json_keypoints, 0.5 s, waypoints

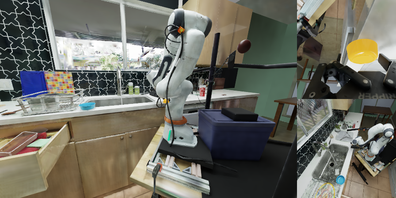R 122 -353 23, -39 -46 -79, 78 -63 -2, 88. Camera -93 631 266, 39 -90 -22, -92 -40 0
{"arm": {"points": [169.0, -297.0, 118.2, 79.9, -318.9, 23.9, 163.7, -386.7, 22.1]}}

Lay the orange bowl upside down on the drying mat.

{"arm": {"points": [170.9, -298.1, 111.0, 83.1, -321.8, 16.0, 167.3, -389.0, 16.0]}}
